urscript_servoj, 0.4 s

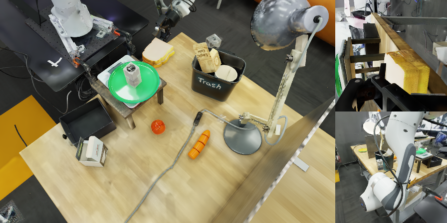R joints 45 56 15 -103 -45 82 83, 312 216 25, 10 -96 -28, -2 27 -96, 80. Camera 892 -335 805, -31 34 -89, 74 67 0
servoj([0.7791, 0.9836, 0.2631, -1.8003, -0.7928, 1.4368, 1.4497])
rq_move(22)

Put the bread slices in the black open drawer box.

servoj([0.7685, 1.0061, 0.2456, -1.7865, -0.8164, 1.4413, 1.4270])
rq_move(139)
